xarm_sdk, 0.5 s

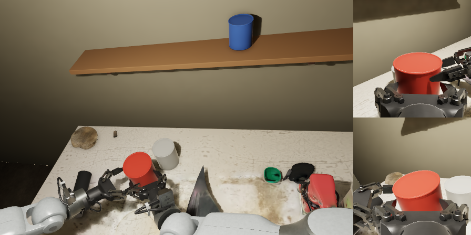R 503 136 177, 66 67 -35, 61 -74 -27, 89. L 503 180 167, 73 -59 -35, -65 -76 -7, 89. Camera 157 -210 894, 64 27 -72, 18 -96 -20
right.set_servo_cartesian([503.2, 135.6, 176.6, -142.2, -64.0, 4.7])
right.set_gripper_position(850)
left.set_servo_cartesian([503.0, 179.8, 167.0, -169.1, -69.1, -50.8])
left.set_gripper_position(850)

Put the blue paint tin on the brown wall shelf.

right.set_servo_cartesian([576.7, 112.4, 292.6, -140.5, -68.8, 3.3])
left.set_servo_cartesian([574.9, 133.9, 277.9, -158.6, -72.7, -62.6])
